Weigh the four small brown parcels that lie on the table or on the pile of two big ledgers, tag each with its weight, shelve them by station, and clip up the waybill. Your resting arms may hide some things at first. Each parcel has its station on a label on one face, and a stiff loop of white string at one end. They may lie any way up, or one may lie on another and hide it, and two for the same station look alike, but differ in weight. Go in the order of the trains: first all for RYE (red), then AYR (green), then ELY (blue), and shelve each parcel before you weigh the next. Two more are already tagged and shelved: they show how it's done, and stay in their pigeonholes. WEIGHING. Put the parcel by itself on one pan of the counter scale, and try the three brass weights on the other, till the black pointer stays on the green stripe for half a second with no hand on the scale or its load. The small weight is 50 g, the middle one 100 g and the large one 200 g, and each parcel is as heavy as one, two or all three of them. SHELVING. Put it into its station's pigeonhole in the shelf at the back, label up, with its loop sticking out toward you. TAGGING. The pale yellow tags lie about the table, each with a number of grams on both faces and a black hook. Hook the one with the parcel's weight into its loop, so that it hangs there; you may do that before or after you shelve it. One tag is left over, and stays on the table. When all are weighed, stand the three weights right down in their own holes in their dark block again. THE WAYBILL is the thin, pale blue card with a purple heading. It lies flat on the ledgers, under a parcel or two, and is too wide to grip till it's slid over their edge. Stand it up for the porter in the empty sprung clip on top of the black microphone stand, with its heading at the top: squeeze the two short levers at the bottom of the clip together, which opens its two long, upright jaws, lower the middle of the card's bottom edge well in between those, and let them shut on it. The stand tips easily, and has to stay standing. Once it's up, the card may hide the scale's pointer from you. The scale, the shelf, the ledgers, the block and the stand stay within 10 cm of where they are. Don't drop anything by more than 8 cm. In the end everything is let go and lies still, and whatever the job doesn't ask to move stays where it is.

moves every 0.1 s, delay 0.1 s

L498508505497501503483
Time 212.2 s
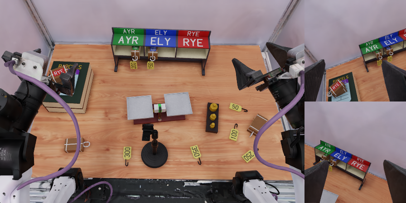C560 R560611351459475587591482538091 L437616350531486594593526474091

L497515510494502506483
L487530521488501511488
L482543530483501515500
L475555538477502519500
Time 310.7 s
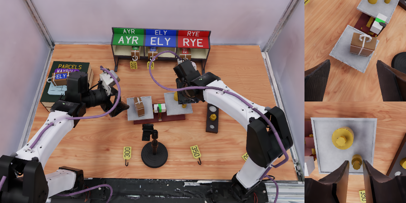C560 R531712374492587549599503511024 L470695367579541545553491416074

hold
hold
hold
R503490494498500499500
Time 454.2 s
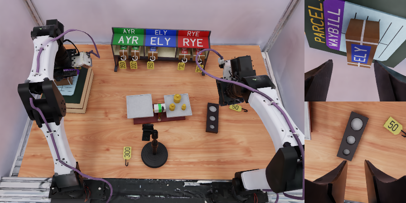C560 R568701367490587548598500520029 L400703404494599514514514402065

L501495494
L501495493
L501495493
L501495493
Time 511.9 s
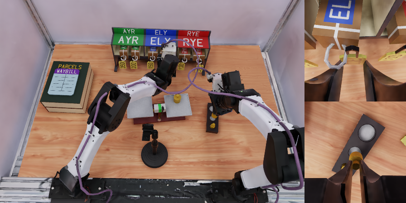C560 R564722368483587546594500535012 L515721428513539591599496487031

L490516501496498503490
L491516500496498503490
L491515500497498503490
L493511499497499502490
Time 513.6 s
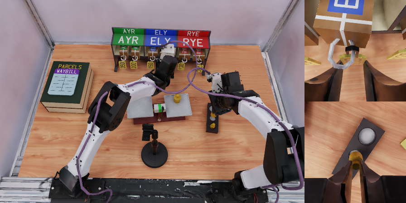C560 R563723369482586548593500536012 L513726428511543590599498489031

R501512494 L509500496501502500516
R501512494497501500490 L509500496501501500514
R501513493497501500490 L508499496
R501511494497501500490 L506499498
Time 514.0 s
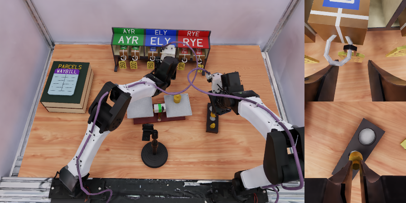C560 R563723369482586548593500536012 L514726427512543589599499488046

R500508496 L502498501
R500505499 L498498503
R499503500 L498497503
R500503499 L498496503
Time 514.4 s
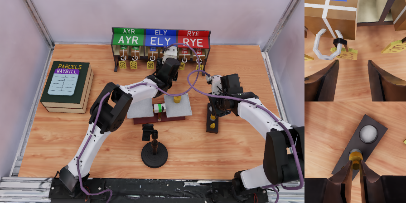C560 R563725368482587547594500535012 L515727426512543589599499487046

R500502499 L497494494
L495492485501498498500
L485488476500493497500
L480474472501489495500
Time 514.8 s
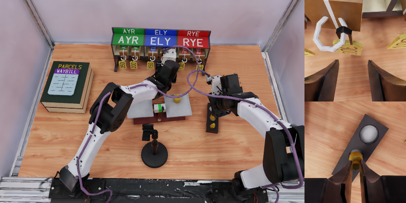C560 R563726368482587546594501535012 L513732424509546588599502489046

L464450479503482490500
L448438487503476488500
L430441491501471488500
L419453491498468490500
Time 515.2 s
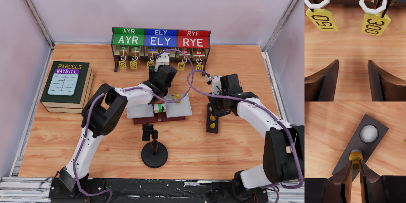C560 R563726368482587546594501535012 L504726416499547588600497502046

L408466490494466492524
L407475486492466493524
L409478482491467494517
L410478479491467494500
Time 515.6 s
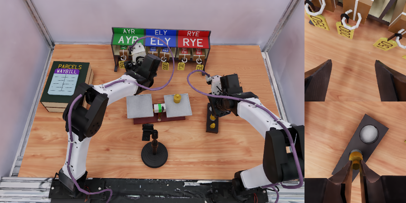C560 R563726368482587546594501535012 L480715416476550583594489533069

L407481471487466496500
L404482465483466498500
L407477467485466497500
L410471470488466497500
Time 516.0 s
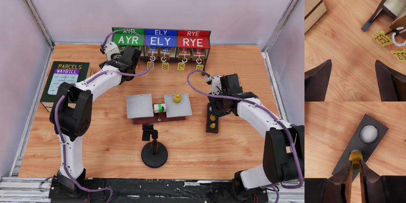C560 R563726368482587546594501535012 L453714411454561565577492563069

L414469471490467496500
L416468473491467496500
L417473473491468495500
L419481473490469495500
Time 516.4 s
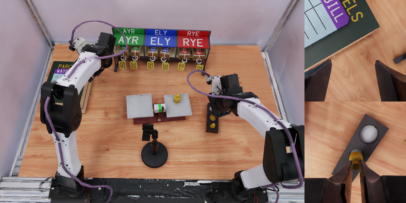C560 R563726368482587546594501535012 L427705408439567542552493585069

L421494472488471494500
L425503473487472494500
L435507477489476494500
L444508482492479494500
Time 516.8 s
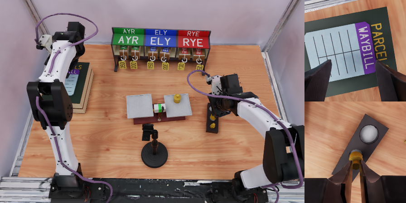C560 R563726368482587546594501535012 L400701406432571519523495597069

L463511484494486495500
L477514486495491496500
L492510487496496497500
L498506489496498497500
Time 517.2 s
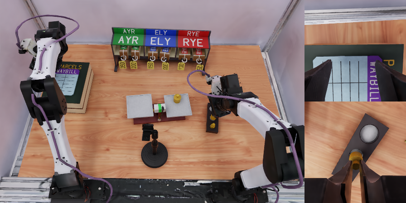C560 R563726367482587546594501535012 L386705404432573507507498600069

L502505490496499497500
L502503491497499498500
L503503491497499498500
L503503491497499498500
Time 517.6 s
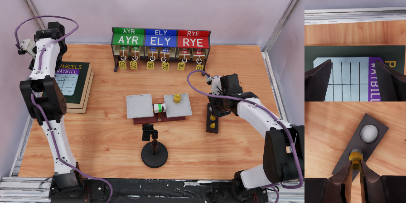C560 R563726367482587546594501535012 L386705404432573506507498600069

L502503491497499498500
L502501492497499498500
L501500493
L501499496
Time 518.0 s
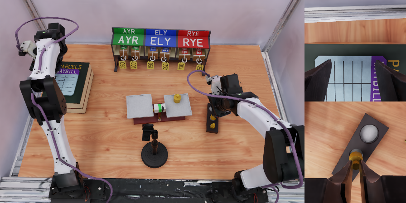C560 R563726367482587546594501535012 L387706402433574504506500600069

L500498498
L499498500
L499497501
L499497502
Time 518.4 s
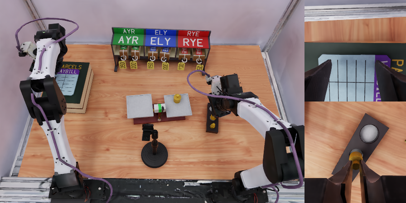C560 R563726367482587546594501535012 L387706401434575503506501600069

L499497502
L499497502
L499497502
L499497502
L499497502
L499498502
L499499501
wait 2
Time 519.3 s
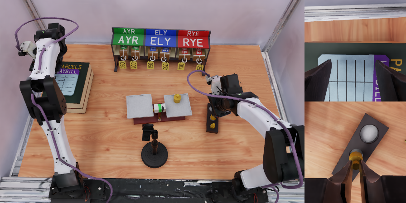C560 R563726367482587546594501535012 L387706401434575503506501600069

R500503500
R500507500
R500510500
R500514500
R500516500
R500518499
R500514499
R500511498
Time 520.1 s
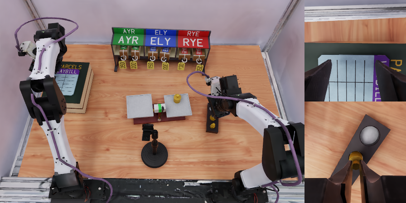C560 R563728368482587546594501535012 L387706401434575503506501600069

R500508499
R500507499
R500507498
R500507498
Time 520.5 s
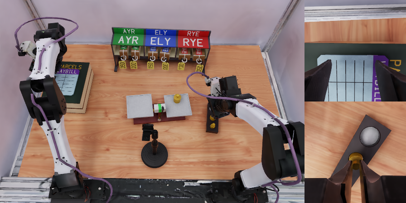C560 R563729368482587546594501535012 L387706402434575504506500600069

R500506498
R500505499
R500505498
R500505498
R500505499
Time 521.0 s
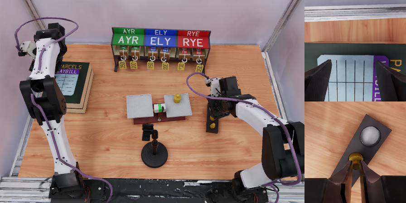C560 R563730368482587546594501535012 L387706402434575503506500600069

R500505499
R500505499
R500505499
R500505499
R500505499
R500505499500500500514 L494507503501501501500
R500505498500500500514 L487515507503501501500
R500505499500500500513 L486519505
R500503498 L487516505503500501500
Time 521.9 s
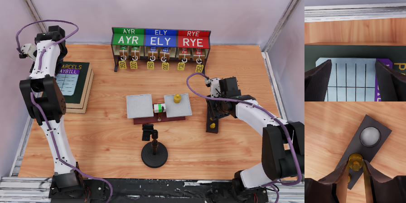C560 R563730368482587547594500535024 L385711401434575502506502600069

R502494491496500499500 L492510504503500501500
R504486483494500499500 L495510502501501500500
R500470482493501499500 L497507501
R495452487496502499500 L498506500
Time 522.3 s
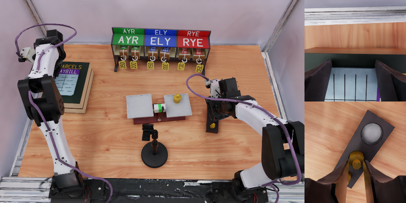C560 R564731365483589543594501535025 L383714401433574504505500600069

R477437503 L505505503500503500500
R463434511501504499500 L513505505500505500500
R451442514500504499500 L522505509501511500500
R447453514497505498500 L529504511501517500500
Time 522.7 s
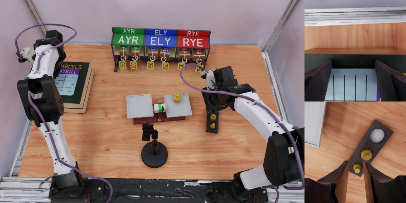C560 R554714369481587546593501537025 L383714401433574505506499600069

R447467517496506498500 L537504512500522499500
R447473520496507498500 L543504512499524497500
R453483522498506499500 L544504511499524497500
R459491523500505499500 L544504508499524497500
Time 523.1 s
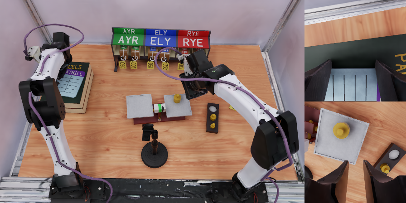C560 R533703377480587546592501539025 L389714403433572516522499598069

R478503514499505499500 L541505502498522497500
R493511508499505498500 L538506498496521497500
R502506503499504498500 L529506499496515497500
R504499503501504499500 L521506500497511497500
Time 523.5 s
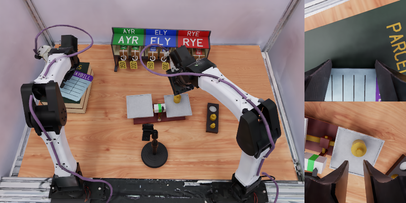C560 R523706382481587544593501538025 L398714402436572527538499592069

R504498502501503499500 L515506501497507497500
R504498502501503499500 L513506501498506497500
R504498502501503499500 L514506501497505496500
R504498501500503499500 L514506501498505496500
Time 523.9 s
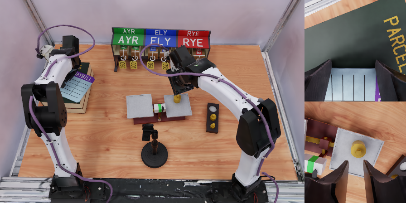C560 R523706382481587545593501537025 L399714403437572529541500591069

R504499501 L513506501498505496500
R503498501 L511506500498504497500
R503499500 L508506499498503498500
R502498500 L505506498498502498500
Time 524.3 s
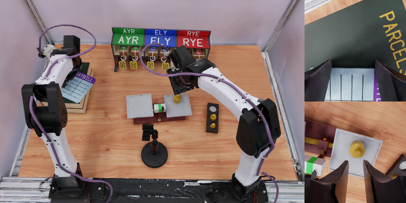C560 R524706382482587546593500535025 L401714403439573530544500590069

R502499500 L504505498
R502499500 L504505498
R501498500 L504505498
L503505498
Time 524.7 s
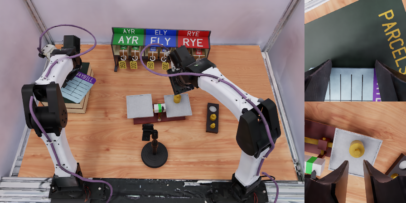C560 R524706382483587546594500535025 L401714403439573531545499590069

R500498501 L503505498
R500498501 L503505498
L503505498
L503505498
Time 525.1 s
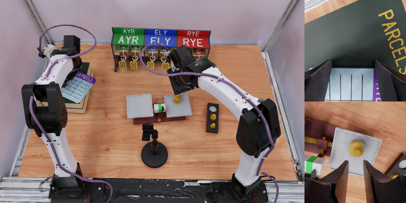C560 R524706382483587545594500535025 L401714403440574531545499589069

L503505498
L503504498
L503505498
L502504498
L502505498
L502504498
L502504498
R498511506502500501500 L498500506502500500500
R496522511503499502500 L494495514506500500500
R498530509502499501500 L494492520509500500500
R501538504499499499500 L494488525512500500500
R502529501 L493485524513498501500
R501518502 L492481524514497501500
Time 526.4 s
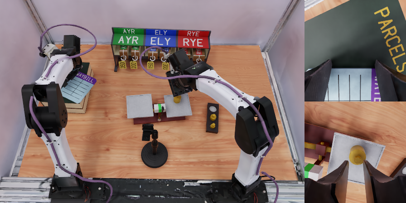C560 R523712383483587546594500535025 L402714404442574533547499588069

R501509502 L491473523516496502500
R501507501 L491465522518496502500
R502508500 L490456521521495502500
R503508499 L490446520523495502500
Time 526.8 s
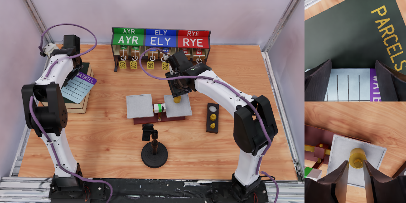C560 R523713384482587546594500535025 L403714405443575535549497587069

R503507499499500500474 L487439517523494503500
R502505499500500500474 L483433515524492505500
R500501500500499500484 L484440507517494511471
R500501500500499500488 L487448501511496517471
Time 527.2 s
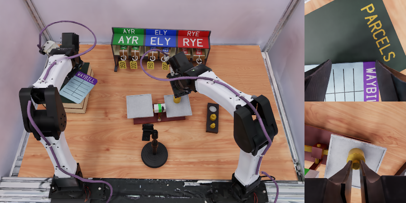C560 R524715384483587546594500535012 L406709406447574541551489585066

R499486502501499500488 L495456493502500525479
R498472504502500501488 L498461485495503531500
R499459502501500500490 L500460480490507537500
R500447501 L500458478487509541500
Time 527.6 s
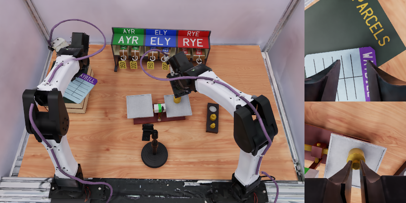C560 R524714384483588545593500536012 L413706403443570543562502579041

R499455501 L500455478486510543500
R501471498 L500454480486511544500
R503485495 L500456482486512544500
R503487496 L500459483485512544500
